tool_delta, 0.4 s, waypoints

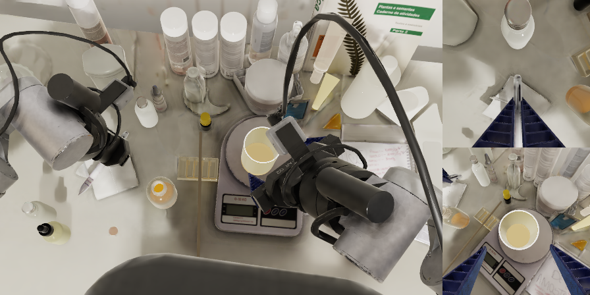R 91 738 203, -39 77 51, 80 0 60, 98. L -205 830 251, 13 97 20, 83 0 -55, 10. Camera 889, 0 96 29, 100 0 0

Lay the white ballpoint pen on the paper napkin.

R500502548500500500499 L496498520500500500490
